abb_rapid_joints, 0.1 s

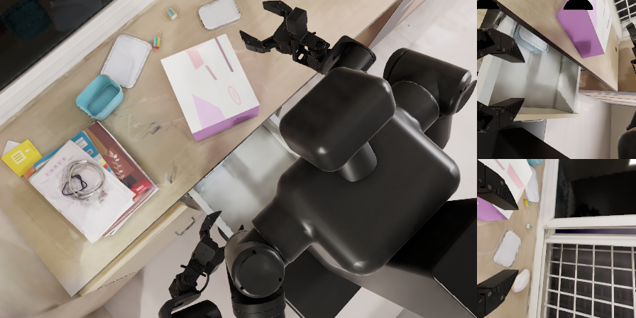R joints 25 -8 -4 -138 -8 33 6, 476 -233 367, 95 14 -28, 15 -99 2, 108. L joints 73 34 27 -125 1 -19 -56, 90 217 237, 20 -74 -64, -97 -23 -4, 71. Camera 63 207 1296, 13 -13 -98, -70 -72 0
T_ROB_R: MoveAbsJ [25.3,-8.4,-4.5,-138.1,-7.6,33.1,6.1], vmax, fine, tool0;
T_ROB_R: g_MoveTo 107.8;
T_ROB_L: MoveAbsJ [73.0,33.8,27.4,-124.9,0.6,-18.8,-56.4], vmax, fine, tool0;
T_ROB_L: g_MoveTo 71.0;

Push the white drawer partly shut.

T_ROB_L: MoveAbsJ [75.9,33.7,26.5,-125.1,-3.8,-21.8,-56.5], vmax, fine, tool0;
T_ROB_L: g_MoveTo 65.4;
